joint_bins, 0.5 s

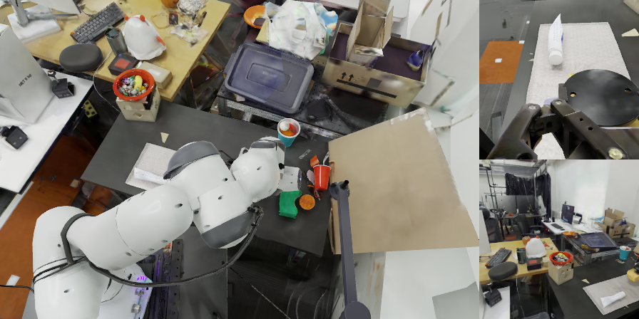R joints -72 62 18 -97 31 109 28, 400 -259 130, 27 86 -44, 95 -32 -4, 60. Camera -101 -346 1213, 46 -1 -89, -2 -100 0

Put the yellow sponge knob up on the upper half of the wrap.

128 146 127 144 123 124 125 61
